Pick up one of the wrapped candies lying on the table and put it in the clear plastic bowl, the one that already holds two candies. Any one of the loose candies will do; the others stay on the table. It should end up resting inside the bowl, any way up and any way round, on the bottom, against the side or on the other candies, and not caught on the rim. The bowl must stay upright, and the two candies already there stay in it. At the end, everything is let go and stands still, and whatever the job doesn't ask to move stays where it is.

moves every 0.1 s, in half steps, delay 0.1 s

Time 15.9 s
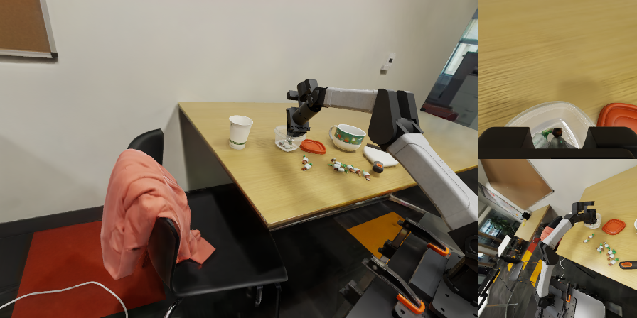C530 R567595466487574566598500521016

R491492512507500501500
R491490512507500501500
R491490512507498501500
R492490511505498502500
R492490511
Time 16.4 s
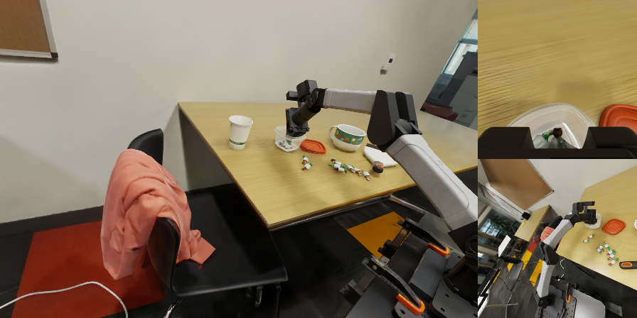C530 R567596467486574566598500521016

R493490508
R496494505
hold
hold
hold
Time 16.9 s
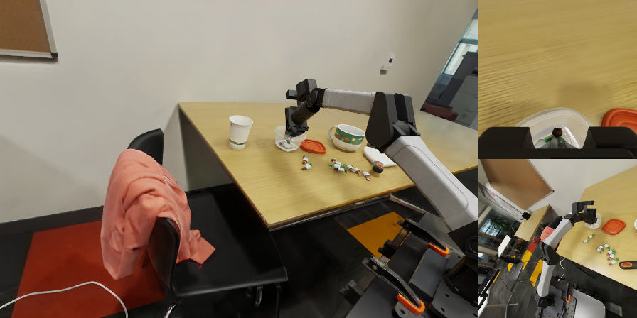C530 R566595468486572567598500521016

hold
hold
hold
R502502499499500498514
R502502499499500498510
R502502499499500498507
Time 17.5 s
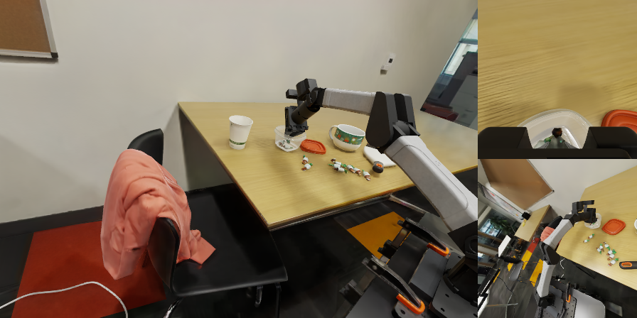C530 R565594469485572568598500521031

R502504495499500498495
R502504495
R503506494
R503500496
hold
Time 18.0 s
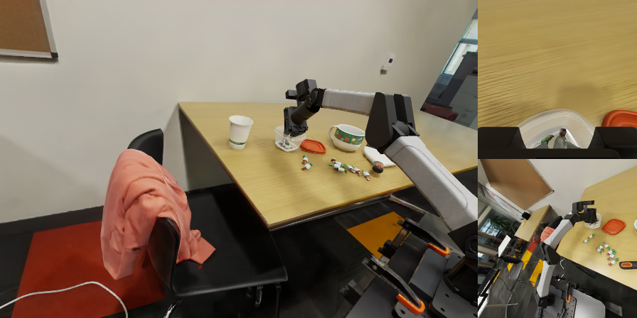C530 R566596468486573567598499521026

R502466495
R502444487
R504406475
R506364469
R507334464508502502500
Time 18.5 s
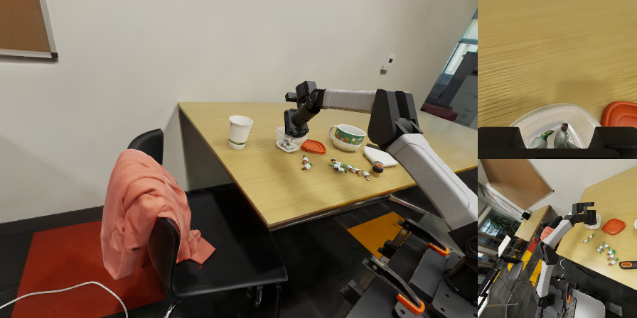C530 R567594464487576564598499522026

R505360476509502504500
R508370470506502503500
R513390458501502502540
R518396442495502498540
R516418450495502498536
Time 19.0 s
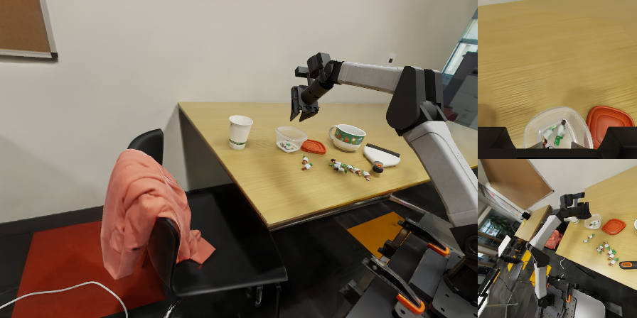C530 R567570459485572568597499522059

R509436467497502499515
R505458481
R507472487
R507472492
R504470495
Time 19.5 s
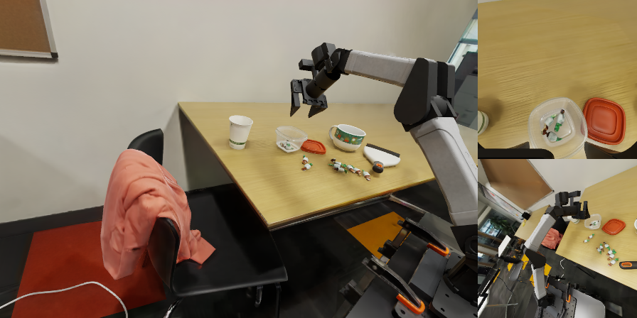C530 R568566455486574566597499523073

R503468498505504502500
R501468502506504503500
R499468503506502503500
R498476501506502503500
R498488501
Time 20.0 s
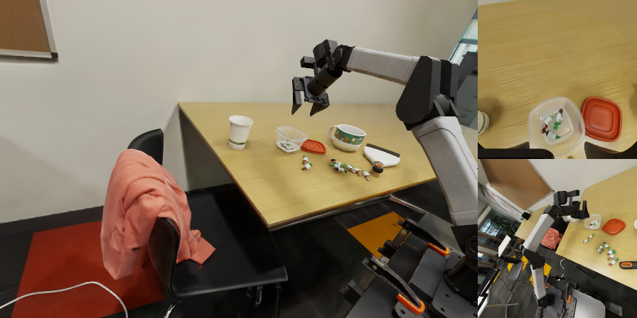C530 R569562455486573567598499521073

hold
R498514501
R498526501
R500526500
R498518501
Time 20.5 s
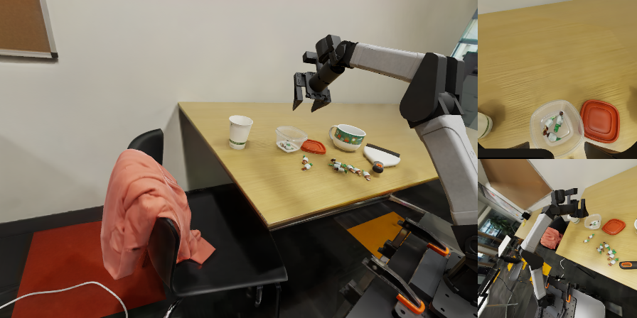C530 R568561455486572568598499521073

R499510503
R499508503
R499508503
R500508500
R500510500
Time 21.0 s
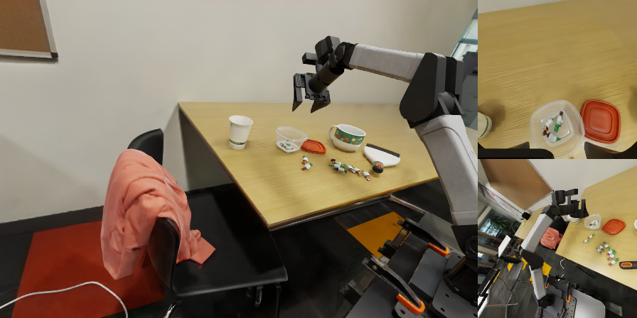C530 R568561455486571569598499521073

R500510500
R500508500
R500510500
R500508500
R500508500
R500508500
R500508500
R500508500
R500506500
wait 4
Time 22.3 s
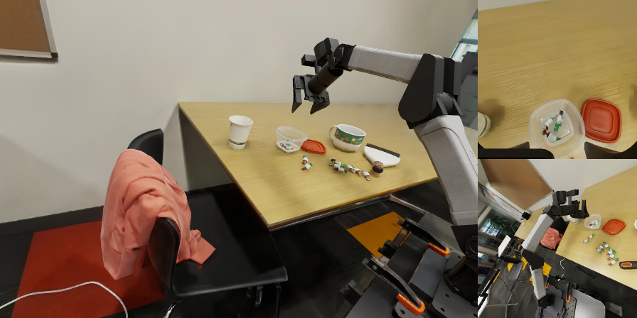C530 R568562455486572568598499521073

hold
hold
hold
hold
hold
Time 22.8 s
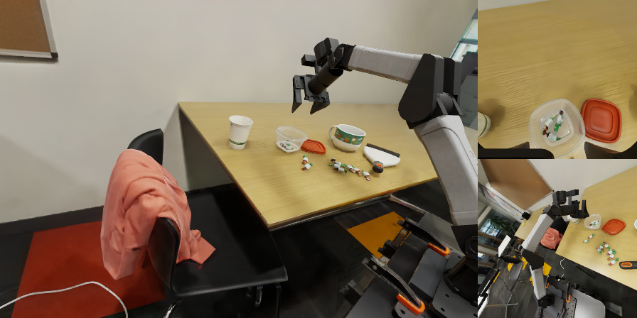C530 R568562455486572568598499521073

done
